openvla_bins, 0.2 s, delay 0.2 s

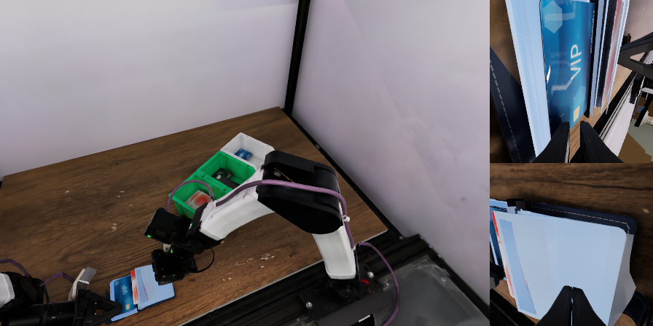R -210 297 669, -52 74 43, 75 16 64, 0. L -301 343 620, 79 18 59, 51 -74 -44, 6. Camera 707, 0 -70 -72

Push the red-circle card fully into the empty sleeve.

128 128 128 128 128 128 0 128 128 128 128 129 128 18
